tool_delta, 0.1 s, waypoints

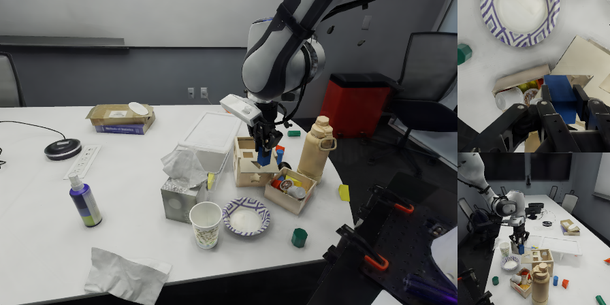R 112 392 580, 8 100 1, -52 3 85, 30. Camera 609, 2 57 82, 100 -3 0

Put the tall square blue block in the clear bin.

R555568493500503467470
